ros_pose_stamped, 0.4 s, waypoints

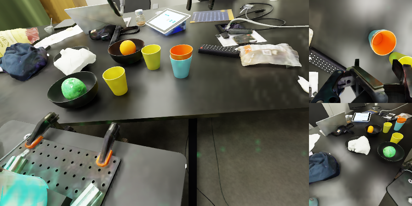R 579 -245 223, -4 13 -99, -44 89 13, 60. Camera 47 -296 361, 64 31 -71, 31 -94 -14
pose: {position: {x: 0.5793, y: -0.2454, z: 0.2231}, orientation: {x: 0.225, y: -0.972, z: -0.066, w: 0.003}}
gripper: {position: 0.0604}

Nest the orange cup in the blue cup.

pose: {position: {x: 0.5712, y: -0.2475, z: 0.2358}, orientation: {x: 0.225, y: -0.972, z: -0.071, w: 0.017}}
gripper: {position: 0.0854}
